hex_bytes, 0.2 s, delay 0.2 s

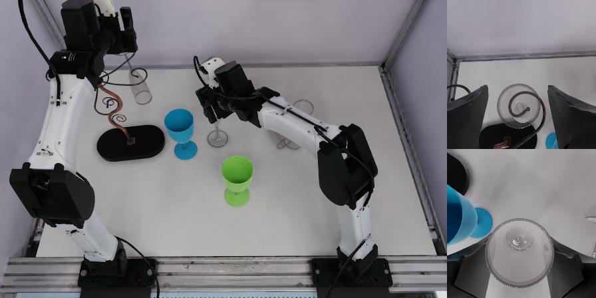R -46 785 616, -50 60 62, 78 -1 63, 53. L -277 578 683, 5 32 95, 100 -1 -5, 70. Camera 958, -2 86 51, 100 3 0

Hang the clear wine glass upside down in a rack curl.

8A38EF5FA86F826A918877C69C06E773A7C3554000
